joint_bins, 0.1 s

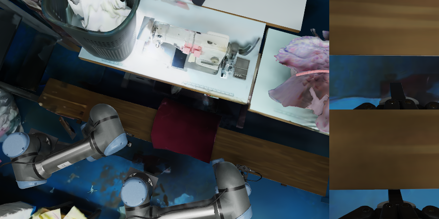R joints -147 -169 -94 3 107 -60, 282 -829 393, 33 2 -94, 6 -100 0, 0. L joints -136 -172 -124 41 96 -53, 205 -82 412, 25 -11 -96, 9 -99 14, 0. Camera 170 -370 2155, 19 7 -98, 36 -93 0

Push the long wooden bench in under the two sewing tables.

128 128 128 128 128 128 0 128 128 128 128 128 128 0
